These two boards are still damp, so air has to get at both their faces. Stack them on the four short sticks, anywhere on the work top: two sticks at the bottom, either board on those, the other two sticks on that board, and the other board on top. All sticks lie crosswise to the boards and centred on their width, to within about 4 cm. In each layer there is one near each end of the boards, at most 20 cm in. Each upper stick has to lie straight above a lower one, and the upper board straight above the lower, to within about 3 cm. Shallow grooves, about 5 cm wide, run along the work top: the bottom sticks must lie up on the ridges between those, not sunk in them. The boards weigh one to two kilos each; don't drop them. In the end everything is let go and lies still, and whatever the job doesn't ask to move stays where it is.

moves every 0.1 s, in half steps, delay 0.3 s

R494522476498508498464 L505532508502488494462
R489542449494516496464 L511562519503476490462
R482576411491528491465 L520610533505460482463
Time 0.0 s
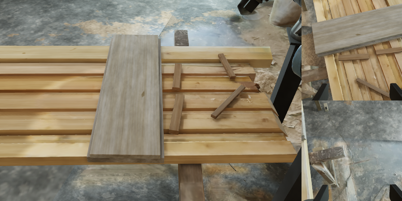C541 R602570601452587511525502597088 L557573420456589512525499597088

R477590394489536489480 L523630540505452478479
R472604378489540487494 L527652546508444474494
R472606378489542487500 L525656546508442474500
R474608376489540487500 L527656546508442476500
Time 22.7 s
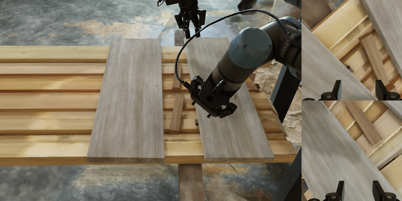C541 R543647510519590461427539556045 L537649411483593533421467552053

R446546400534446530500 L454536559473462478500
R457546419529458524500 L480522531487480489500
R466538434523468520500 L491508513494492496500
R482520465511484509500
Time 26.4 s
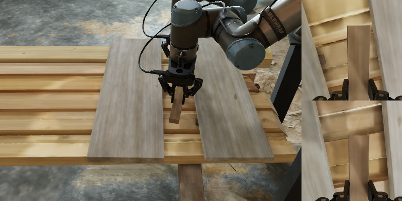C541 R529660482500600502402500519028 L525658428499600502403499525031

R571488583500580500490 L584492479500576502490
R573488583502580502490 L585494479500576502490
R575486583502580502490 L584492479500578502490
R573486585502578502490 L585494479500578502490
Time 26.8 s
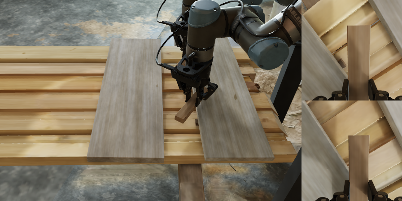C541 R540658495500600502418499557028 L537657426500600503421498561030

R573486585500580502490 L585492479498578502490
R571488581500576502490 L582494479498572502490
R569490577500574502490 L575496481500568500490
R548508557500552500490 L555514486500548500490
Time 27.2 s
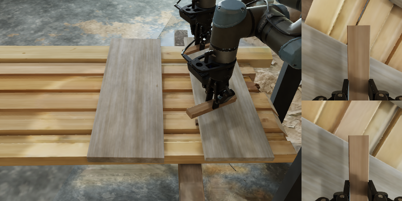C541 R553655510500600503456497590028 L552656422499600503459497591030

R534528538500536500490 L537532492500532500490
R513540515500514500490 L514542497500512500490
R509542509500506500490 L506540498
R502532502 L502530500
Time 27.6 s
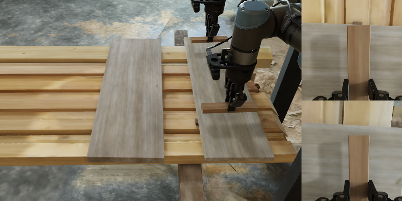C541 R563655522500600503495497600028 L564656419500600503496497600030

R502528504 L502524500
R502516502500500498521 L502514500500498500522
R502510502500500498521 L502508500500498500522
R502504502500500498521 L504502500500498500522
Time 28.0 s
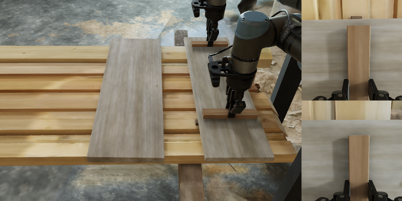C541 R564661523500600502499498600028 L565662419500600503500497600030

R502502502502500500515 L502502500500500500514
hold
hold
hold
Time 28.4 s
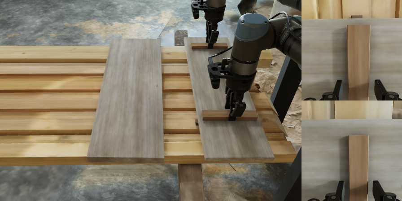C541 R564662523501600502499498600047 L565664419500600503499497600051

hold
R496476502498500500516 L494470496502500500513
R490448503496500500516 L487440491504500500513
R443452518478502501516 L436432462522500499512
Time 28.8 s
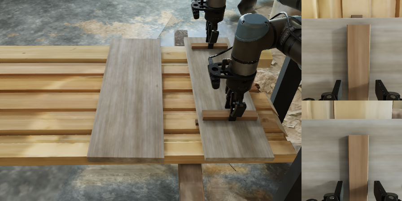C541 R564662523500600503499497600049 L565664419500600503499497600052

R402476534462502500500 L396452439538502500500
R367504548450502501500 L359478417550502499500
R363506547450500501500 L359490419550502501500
R361510549448502501500 L357504415550500499500
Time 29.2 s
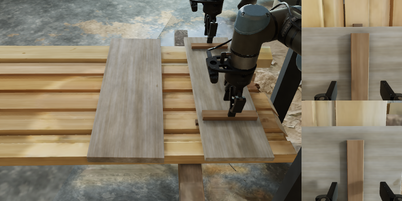C541 R559656525501600496499504600065 L559655415500599511500489599065

R361510549448502501500 L359508417550500499500
R361512549448502501500 L359514415550500499500
R360512551448500501500 L357514417552502499500
R360510551448500501500 L359520415552502499500
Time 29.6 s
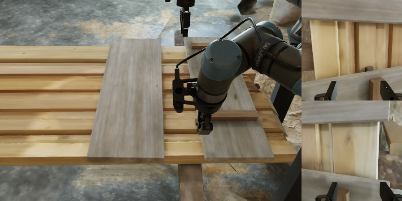C541 R535657534501593464500536593065 L534654401500591541500459591065

R362510551448502501500 L359524417550502499500
R369510550450502501500 L365534419548500499500
R375508548452502501500 L369538423546500501500
R399508538462500500500 L396536437538500500500
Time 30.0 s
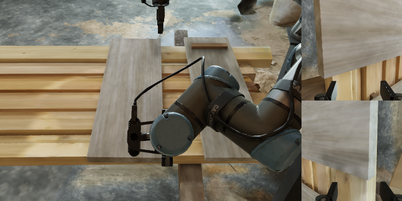C541 R510658543500576436501564576065 L508656385501573568501432573065

R420506529470500500500 L417530451530500500500
R459506515484500499500 L460518475516500499500
R482502507494500502500 L483508489506500500500
hold
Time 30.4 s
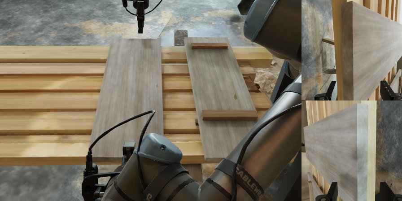C541 R489659551499556417501583556065 L486662372501552585501415552065

hold
hold
hold
R500514474 L500510524
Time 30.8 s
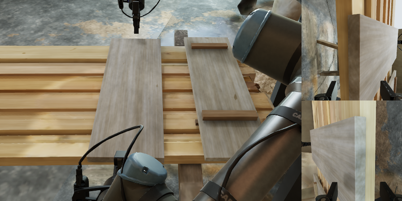C541 R485660552499552414501586552065 L483664370501548588500412548065

R501528448 L501522550
R502536434 L500530566
R502536440 L498528562
R501532456 L499522548
R500528464 L499518540
